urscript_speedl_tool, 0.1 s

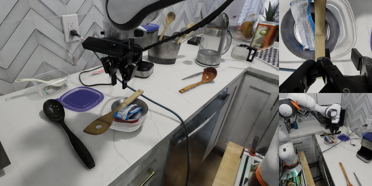R -54 331 582, 2 100 -1, -87 2 50, 41. Camera 468, 3 53 85, 100 -6 0

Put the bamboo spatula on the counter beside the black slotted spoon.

speedl(in_tool([-0.003, -0.036, -0.011, -0.02, -0.01, 0.01]), a=5)
rq_move(133)
